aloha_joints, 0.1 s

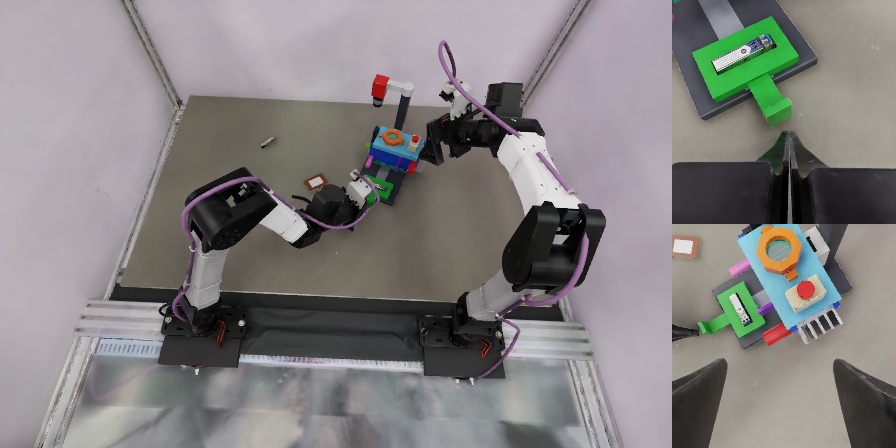R joints -1 89 78 -35 -33 -25, 406 -232 214, 58 54 -61, 64 -77 -8, 86. L joints -50 116 48 47 -1 1, 325 -71 34, 61 -70 -37, -75 -66 -1, 0. Camera -192 -1 869, 49 1 -87, 4 -100 2
[-0.864, 2.030, 0.839, 0.812, -0.019, 0.010, 0.00, -0.016, 1.553, 1.365, -0.613, -0.580, -0.444, 0.97]

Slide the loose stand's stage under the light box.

[-0.845, 2.062, 0.922, 0.784, 0.006, 0.019, 0.00, -0.016, 1.553, 1.365, -0.611, -0.580, -0.444, 0.98]
